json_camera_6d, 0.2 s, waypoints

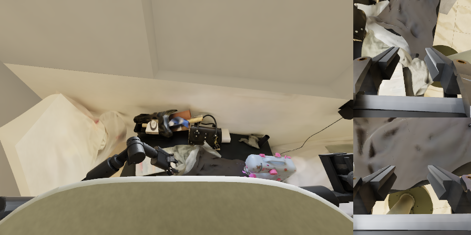R 312 428 729, 0 31 95, 89 43 -14, 53. L -4 299 728, 53 56 64, 1 75 -67, 44. Base. Camera 982, 0 -66 -75
{"right": {"position": [0.312, 0.428, 0.729], "rotation": [0.456, -0.846, 0.277, 0.890, 0.433, -0.144], "gripper": 0.053}, "left": {"position": [-0.004, 0.299, 0.728], "rotation": [0.848, -0.360, -0.388, 0.012, 0.746, -0.665], "gripper": 0.044}, "base": [0.000, 0.000, 0.000]}

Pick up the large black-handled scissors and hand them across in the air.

{"right": {"position": [0.326, 0.431, 0.730], "rotation": [0.489, -0.829, 0.272, 0.872, 0.460, -0.166], "gripper": 0.054}, "left": {"position": [-0.004, 0.299, 0.728], "rotation": [0.848, -0.361, -0.388, 0.014, 0.747, -0.665], "gripper": 0.045}, "base": [0.000, 0.000, 0.000]}
